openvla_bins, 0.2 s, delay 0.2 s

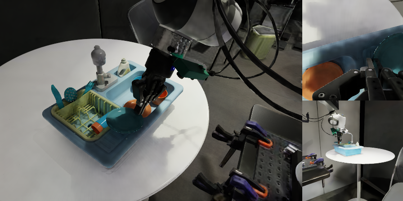R -32 24 527, -42 85 32, -57 3 -82, 4. Camera 524, 9 -72 -69

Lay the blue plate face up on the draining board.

127 130 128 128 128 128 0
